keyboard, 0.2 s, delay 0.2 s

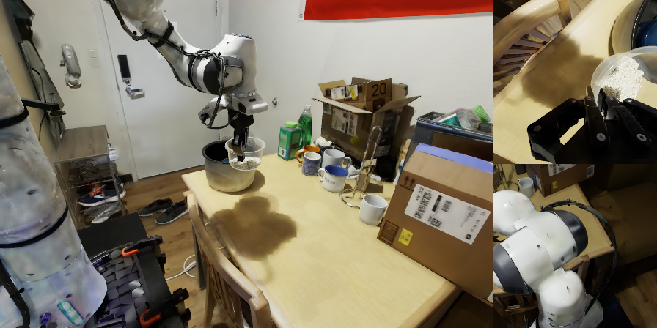R -5 341 688, 3 100 8, 20 -8 98, 12. Camera 573, 2 47 88, 100 -3 0

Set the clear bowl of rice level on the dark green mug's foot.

> a14 f1 w42 x12
